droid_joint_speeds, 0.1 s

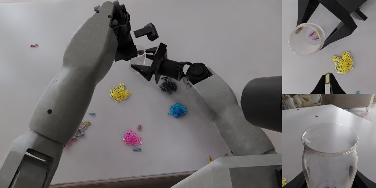R joints -11 -9 27 70 -6 5 42, 599 77 57, 42 89 -18, 91 -42 0, 54. L joints 23 24 -29 -95 -54 44 99, 559 118 145, 2 -22 -98, -97 -23 4, 7. Camera 98 165 938, 39 -10 -92, -7 -99 7

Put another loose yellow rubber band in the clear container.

[0.00, 0.00, 0.00, 0.00, 0.00, 0.00, 0.00, 0.45, 0.24, -0.07, -0.26, 0.28, 0.54, -0.11, -0.34, 0.96]
